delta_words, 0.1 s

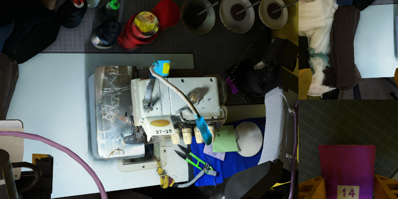R 614 908 169, 21 96 16, 63 -1 -78, 47. L 10 650 -28, -1 89 46, 100 -1 4, 93. Camera 951, 36 93 11, 93 -36 0

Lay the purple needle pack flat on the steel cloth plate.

R right 1 up 1 close 4
